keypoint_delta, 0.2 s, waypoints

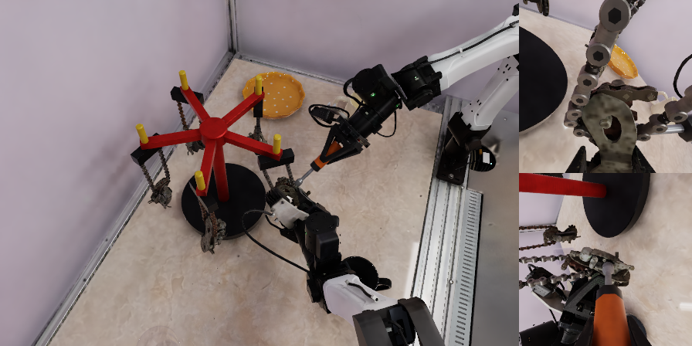R 157 708 510, -67 60 -43, 49 80 36, 24. L 83 767 439, -22 27 94, 70 -63 35, 35. Camera 885, 0 83 55, 100 0 0

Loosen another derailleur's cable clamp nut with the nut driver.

R498503498509521514490483489 L500500500476522488524478512
